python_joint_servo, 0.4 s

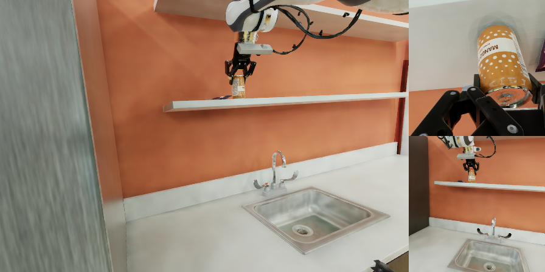R joints -9 18 6 -70 -4 116 0, 754 -63 701, 47 -5 -88, 10 100 0, 58. Camera -46 429 591, 92 -36 -13, -37 -93 -6
arm.servo_j([-0.153, 0.307, 0.099, -1.227, -0.064, 2.021, 0.002])
arm.gripper.move(0.058)

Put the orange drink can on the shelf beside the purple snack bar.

arm.servo_j([-0.153, 0.296, 0.099, -1.239, -0.062, 2.021, 0.001])
arm.gripper.move(0.018)
